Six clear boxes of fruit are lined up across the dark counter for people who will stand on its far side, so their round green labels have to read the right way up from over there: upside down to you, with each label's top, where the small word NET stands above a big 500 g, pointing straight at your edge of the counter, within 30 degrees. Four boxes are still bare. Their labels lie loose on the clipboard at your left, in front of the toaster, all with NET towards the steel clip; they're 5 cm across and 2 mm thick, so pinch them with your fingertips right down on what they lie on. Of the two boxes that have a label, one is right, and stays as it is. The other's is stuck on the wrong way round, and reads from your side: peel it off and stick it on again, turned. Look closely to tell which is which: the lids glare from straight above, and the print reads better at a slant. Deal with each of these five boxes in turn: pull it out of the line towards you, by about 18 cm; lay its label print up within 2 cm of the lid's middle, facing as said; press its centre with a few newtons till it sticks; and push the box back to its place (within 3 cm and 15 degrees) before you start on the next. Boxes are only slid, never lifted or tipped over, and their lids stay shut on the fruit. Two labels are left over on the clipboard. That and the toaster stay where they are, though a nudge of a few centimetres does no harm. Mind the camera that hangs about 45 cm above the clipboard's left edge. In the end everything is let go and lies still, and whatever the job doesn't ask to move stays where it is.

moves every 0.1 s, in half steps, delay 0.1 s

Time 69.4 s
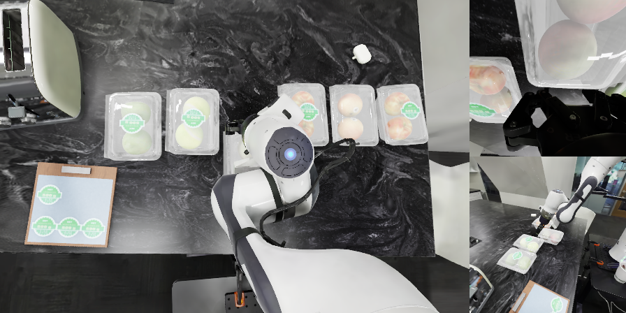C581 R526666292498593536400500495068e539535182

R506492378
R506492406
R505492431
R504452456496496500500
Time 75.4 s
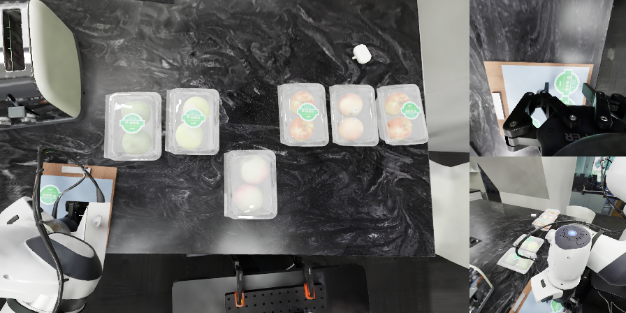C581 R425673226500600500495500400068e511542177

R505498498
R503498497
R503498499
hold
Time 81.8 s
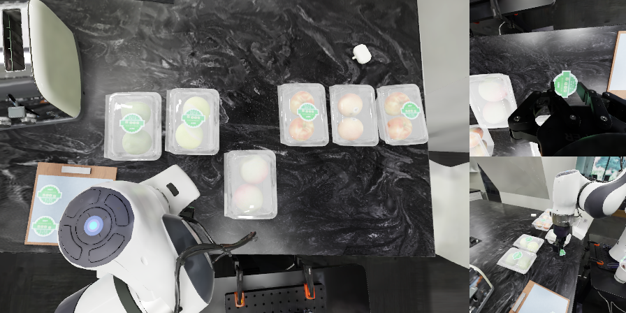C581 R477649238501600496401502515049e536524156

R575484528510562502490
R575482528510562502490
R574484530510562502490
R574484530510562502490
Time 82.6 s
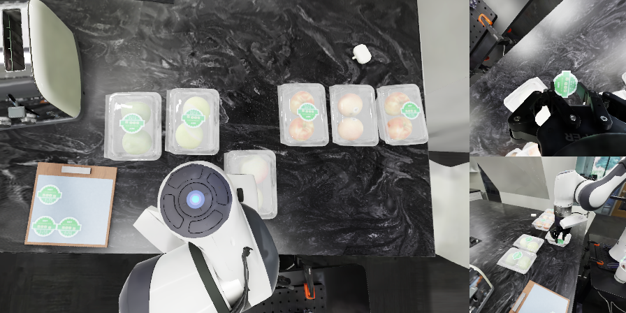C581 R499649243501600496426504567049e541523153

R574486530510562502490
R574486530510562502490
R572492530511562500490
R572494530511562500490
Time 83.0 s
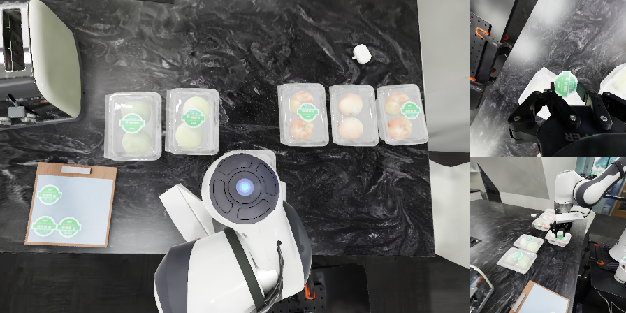C581 R510649246501600496448503586049e543523152

R568500528511558500490
R563500526511552500490
R553502524509544499490
R535498522509532499490
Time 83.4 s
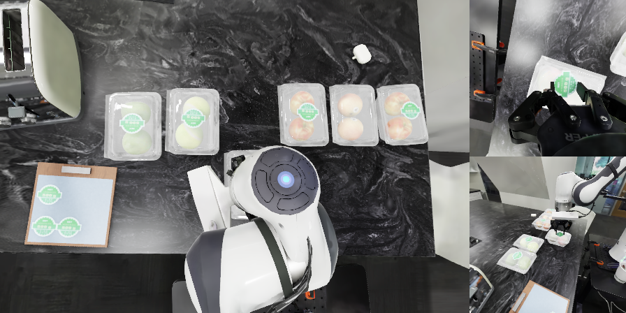C581 R519651248500600497473503596049e544523153

R528498521509526499490
R526500523509524499490
R526502523509524499490
R528502523509522499490
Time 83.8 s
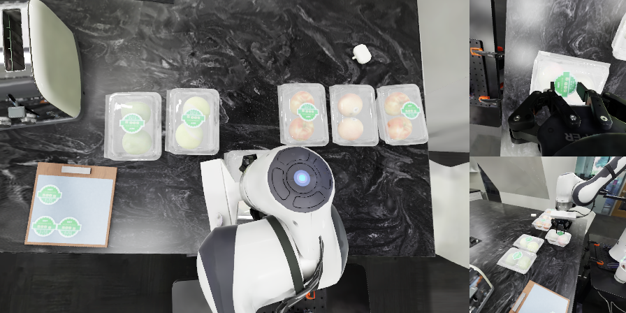C581 R523651249500600497484503599049e545523153

R525502524507522498490
R525504524507520498490
R525504524507520498490
R519502524509516499490
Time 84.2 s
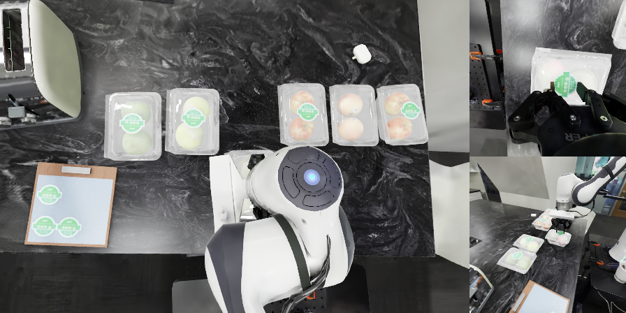C581 R525652249500600497492503600049e545523153

R515500523509512499490
R511498521507508498490
R509496521507506498490
R507496520507506498490
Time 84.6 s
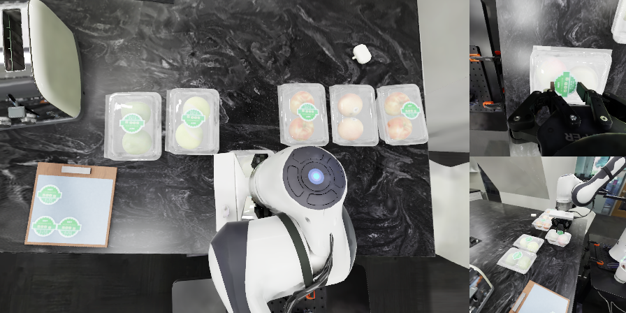C581 R526653250500600497495502600049e546523154

R507496520507506498490
R508496518507504498490
R506498513
R503500508
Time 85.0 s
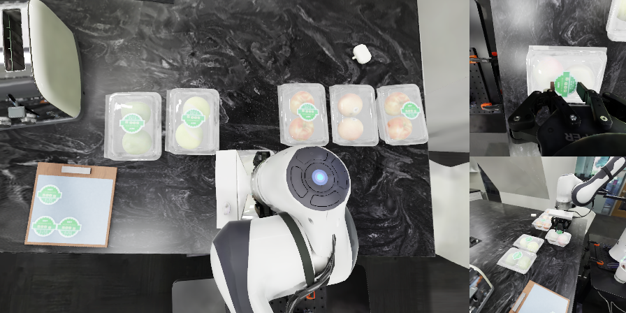C581 R527652252499600500498500600049e546523154

hold
hold
hold
hold
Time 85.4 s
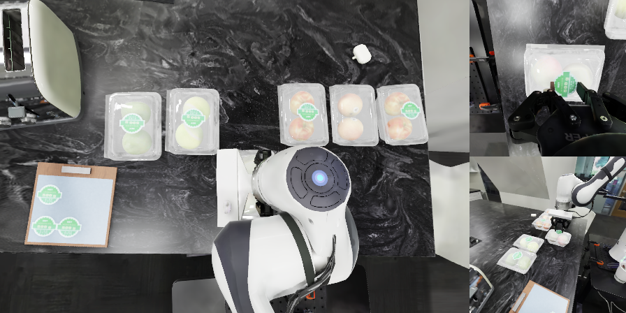C581 R528653253500600501498499600049e546523154

hold
R496500500500502500490
R494502500
R494508500
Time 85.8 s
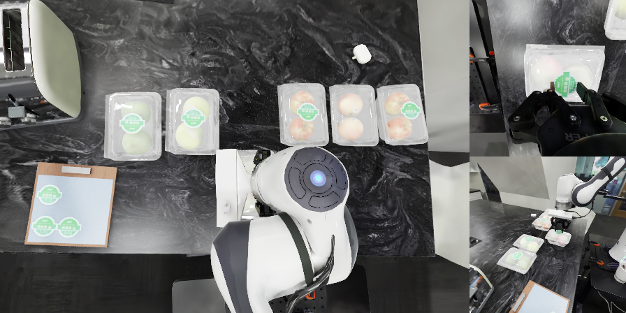C581 R527653252500600501498499600049e546523154

R496514500
R497514501
R500516500
R501518498
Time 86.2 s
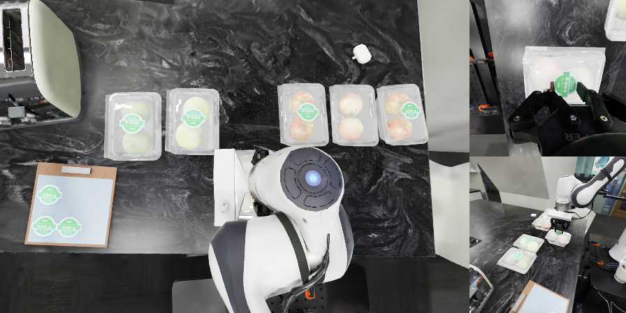C581 R526654253500600501499499600049e545523155

R501514498
R500500500
hold
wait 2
R500500500500500500520
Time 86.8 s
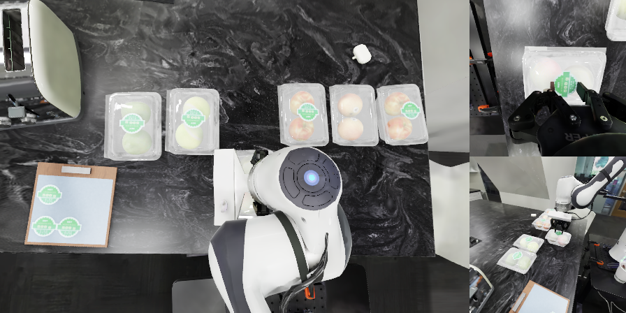C581 R526655253500600501499499600049e545523156

R500500500500500500520
R500500500500500500520
R500500500500500500513
hold
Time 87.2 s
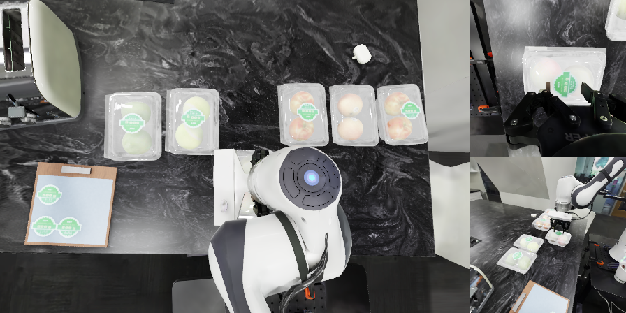C581 R526655253500600501499499600066e545523156

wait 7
R503484497498494499500
R505466493498488499500
R509466486494474498500
R512468479491460496500
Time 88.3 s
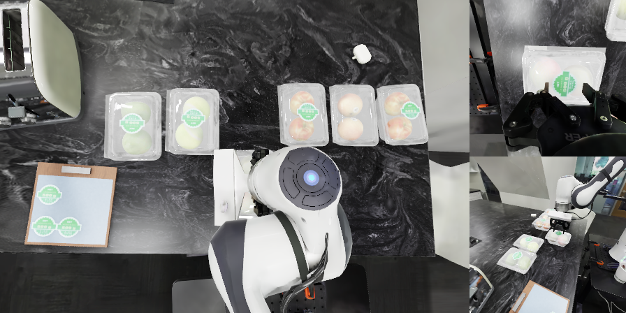C581 R527654253501600501496499600068e545523155

R516474474489452496500
R520478471489448496500
R520482471486448497500
R520482469486446497500
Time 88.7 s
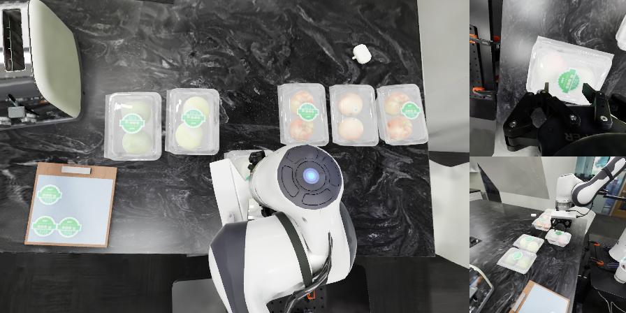C581 R528652251503600498475503597068e546523154

R522484470485446499500
R522484470485446499500
R520494476487460499500
R516500480492474499500
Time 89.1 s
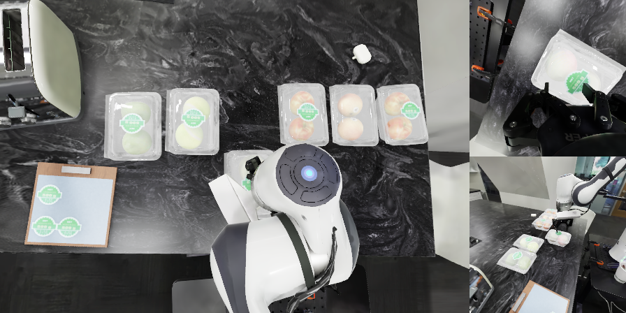C581 R530653247506600494452508587068e546523154

R513506483494484500500
R510512485494488500500
R509514488496492500500
R507518492496494500500
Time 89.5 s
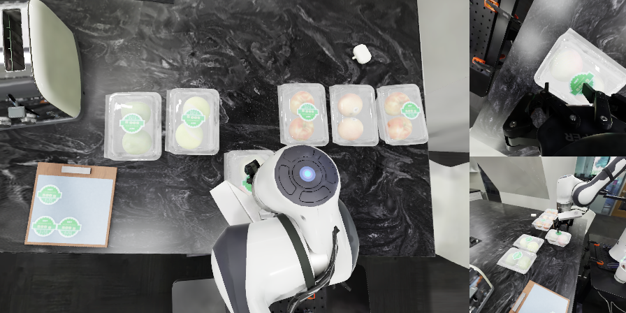C581 R531654246507599492446510584068e546523154

R506518496497494501500
R506520496497494501500
R506520496497494501500
R506520496497494501500
R506520496497494501500
R506520496497494501500
R506520496
R506520496
R506520496
R506520496
R506520496
R506520496
R503492497
R499462497
R499464474494480504500
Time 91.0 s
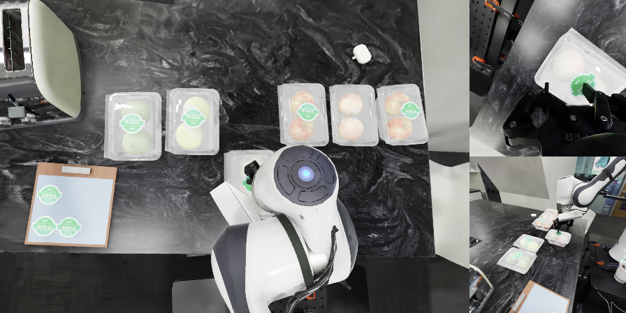C581 R531654246507599492446510583068e546523154

R500466451493462506500
R495474428492450510500
R488482412491444512500
R486486403491442514500
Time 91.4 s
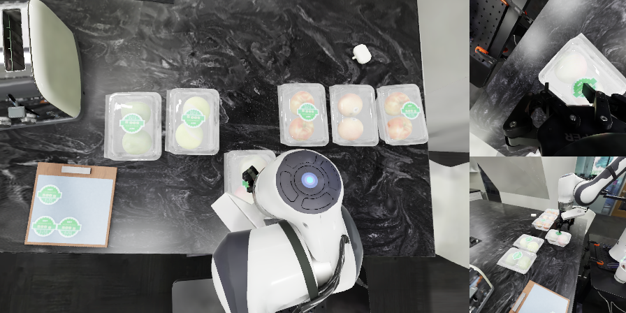C581 R532652242507599491433511573068e546522150

R480488400492442514500
R480488400492442516500
R477488402493442519500
R480502413493442519500
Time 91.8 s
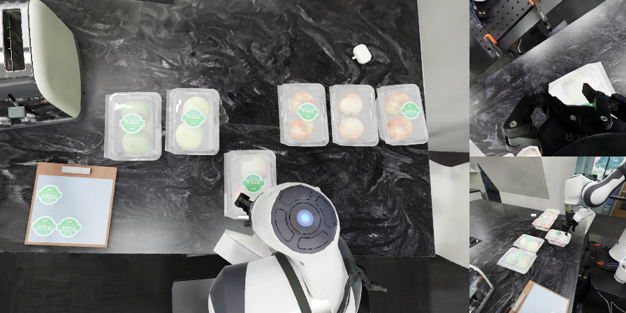C581 R530652231506599490414511550068e548521142

R482516425493444519500
R487536450495444519500
R489552472495444519500
R492560505497448518500
